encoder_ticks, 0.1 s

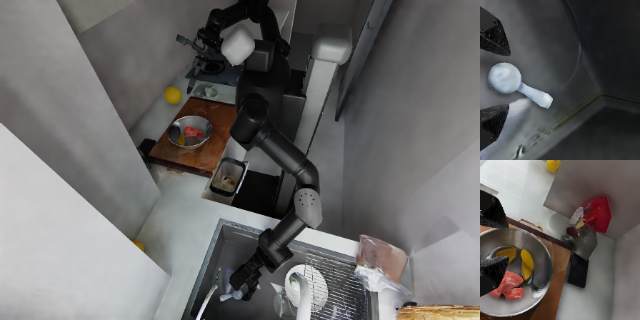R joints 49 -117 -67 -130 -162 32 -35, 370 -44 532, 28 57 -77, 40 -80 -44, 35. L joints 63 20 30 -85 73 10 7, -77 628 32, 25 43 -87, 86 -50 0, 62. Camera -134 786 1182, 18 -60 -78, -96 -28 0
2606,719,1289,572,206,2412,1647,35,2760,2271,2391,1076,2875,2160,2127,62

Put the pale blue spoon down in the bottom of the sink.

2606,719,1289,572,206,2412,1647,35,2838,2244,2417,972,2897,2171,2154,62
